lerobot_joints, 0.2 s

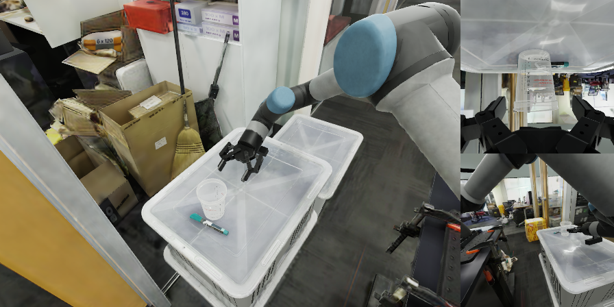R joints -210 -25 67 -79 -36 32, 703 -15 92, -1 94 -35, -100 -1 1, 85. Camera 363 410 702, 45 -57 -69, -82 -57 -6
{"j1.pos": -209.5, "j2.pos": -25.1, "j3.pos": 67.1, "j4.pos": -78.6, "j5.pos": -36.2, "j6.pos": 31.6, "grip.pos": 100}

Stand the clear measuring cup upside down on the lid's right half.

{"j1.pos": -209.5, "j2.pos": -23.9, "j3.pos": 65.7, "j4.pos": -77.4, "j5.pos": -35.8, "j6.pos": 30.5, "grip.pos": 99}
